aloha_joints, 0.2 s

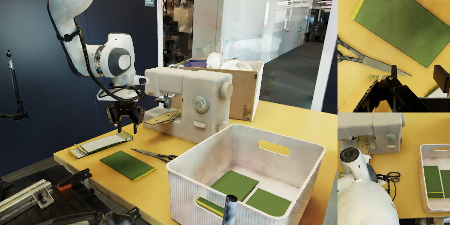R joints 2 25 16 -124 -15 148 -10, 537 188 112, 2 -1 -100, -64 77 -2, 56. Camera 73 -566 493, 63 70 -33, 75 -66 0
[0.041, 0.430, 0.288, -2.162, -0.257, 2.582, -0.178, 0.64]

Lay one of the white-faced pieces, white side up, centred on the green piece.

[0.066, 0.553, 0.330, -1.989, -0.300, 2.498, -0.349, 0.64]
